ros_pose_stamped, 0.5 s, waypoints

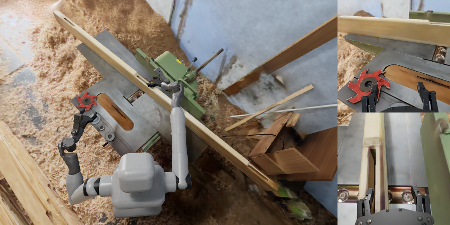R 745 -93 118, 55 61 -58, 74 -67 -1, 71. L 469 326 149, 93 -27 -26, -29 -96 -1, 72. Camera 4 6 1329, 36 -17 -92, -6 -99 16
right_pose: {position: {x: 0.7451, y: -0.0934, z: 0.1178}, orientation: {x: -0.813, y: -0.358, z: -0.420, w: 0.189}}
right_gripper: {position: 0.0707}
left_pose: {position: {x: 0.4693, y: 0.3255, z: 0.1490}, orientation: {x: 0.786, y: -0.118, z: 0.602, w: 0.084}}
left_gripper: {position: 0.0724}

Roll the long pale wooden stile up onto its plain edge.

right_pose: {position: {x: 0.7451, y: -0.0935, z: 0.1437}, orientation: {x: -0.813, y: -0.360, z: -0.417, w: 0.188}}
right_gripper: {position: 0.0724}
